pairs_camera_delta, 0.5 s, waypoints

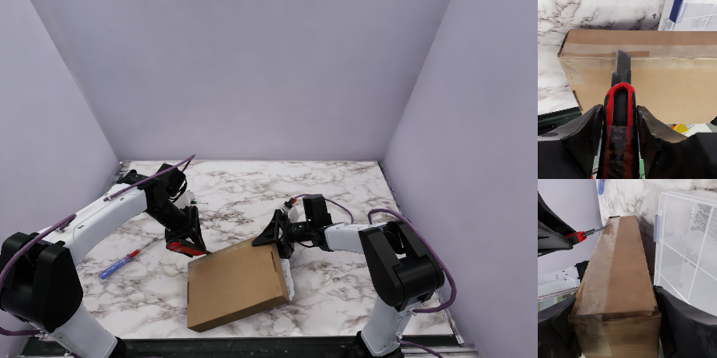R -20 197 792, -93 18 33, 36 65 67, 60. L -202 189 742, 39 62 68, 90 -43 -13, 32. Camera 816, 2 -70 -71

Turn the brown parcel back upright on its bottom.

R: position x=-1 y=-10 z=+6 rotation rx=+4.1 ry=+2.6 rz=+1.0 grip=-41 | L: position x=+0 y=+0 z=-1 rotation rx=-0.4 ry=+0.1 rz=+0.0 grip=-32
